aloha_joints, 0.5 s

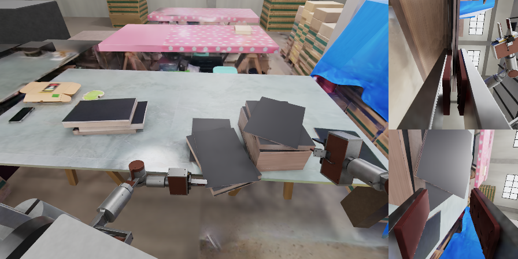R joints 141 -64 -121 -93 35 61 -76, 678 -231 277, 84 33 -43, 40 16 90, 34. L joints -100 -98 80 -67 -84 77 14, 517 151 46, 33 -94 0, 0 0 100, 4. Torso joints 140. Base. Head 21 41. Camera 56 23 776, 71 27 -65, 36 -93 0
[-1.747, -1.703, 1.401, -1.170, -1.464, 1.350, 0.251, 0.04, 2.458, -1.117, -2.109, -1.630, 0.613, 1.059, -1.332, 0.40, 0.140, 0.000, 0.000, 0.000, 0.370, 0.719]

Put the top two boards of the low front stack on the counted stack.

[-1.702, -1.679, 1.407, -1.364, -1.471, 1.339, 0.089, 0.00, 2.458, -1.117, -2.109, -1.630, 0.613, 1.059, -1.332, 0.38, 0.140, 0.000, 0.000, -0.001, 0.367, 0.719]
